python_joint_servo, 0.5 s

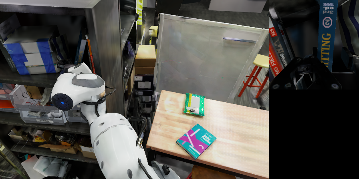R joints 8 -20 11 -116 -80 164 106, 610 231 601, 99 3 -16, 3 93 36, 50. Camera -140 39 1052, 75 -9 -66, -12 -99 0
arm.servo_j([0.139, -0.355, 0.184, -2.020, -1.388, 2.864, 1.852])
arm.gripper.move(0.050)

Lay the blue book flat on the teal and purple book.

arm.servo_j([0.147, -0.373, 0.180, -2.036, -1.360, 2.852, 1.828])
arm.gripper.move(0.000)
